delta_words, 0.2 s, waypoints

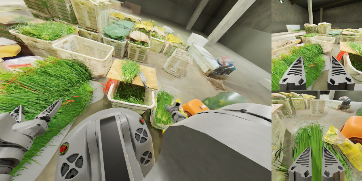R 555 707 416, 34 66 67, 89 0 -45, 48. L -362 414 173, -37 36 86, 92 2 39, 119. Base. Head -25 54. Camera 959, 17 77 62, 98 -22 0

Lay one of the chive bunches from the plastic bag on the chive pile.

R right 1 up 39 tipaway 0 close 10 L right 0 close 1 E500500
